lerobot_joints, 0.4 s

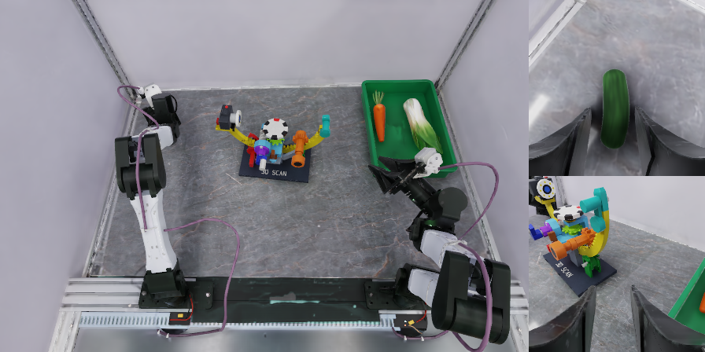R joints -14 65 11 70 -53 12, 295 -234 202, 75 64 15, 65 -76 0, 33. L joints 8 135 91 12 -23 -14, 588 434 19, 72 48 -49, 56 -83 0, 43. Camera -149 24 948, 48 4 -88, 1 -100 -4
{"right_j1.pos": -14.0, "right_j2.pos": 65.2, "right_j3.pos": 10.7, "right_j4.pos": 69.6, "right_j5.pos": -53.4, "right_j6.pos": 12.0, "right_grip.pos": 40, "left_j1.pos": 8.0, "left_j2.pos": 135.0, "left_j3.pos": 90.6, "left_j4.pos": 12.4, "left_j5.pos": -23.1, "left_j6.pos": -14.1, "left_grip.pos": 53}

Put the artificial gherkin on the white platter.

{"right_j1.pos": -14.0, "right_j2.pos": 65.2, "right_j3.pos": 10.7, "right_j4.pos": 69.6, "right_j5.pos": -53.4, "right_j6.pos": 12.0, "right_grip.pos": 40, "left_j1.pos": 7.9, "left_j2.pos": 134.9, "left_j3.pos": 91.1, "left_j4.pos": 11.5, "left_j5.pos": -23.0, "left_j6.pos": -14.2, "left_grip.pos": 48}
